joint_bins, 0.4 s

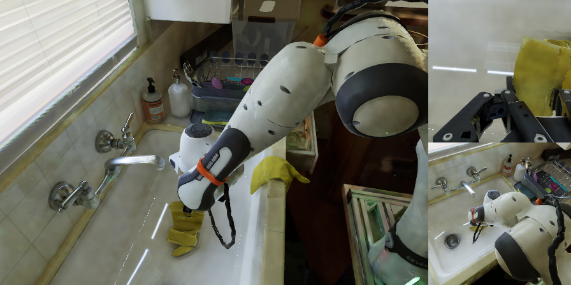R joints 12 35 -15 -121 28 162 -33, 594 -60 82, 13 0 -99, -12 99 -2, 39. Camera 391 433 828, 18 -73 -66, -97 -24 0

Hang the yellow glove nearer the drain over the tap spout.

143 86 100 124 96 92 149 1
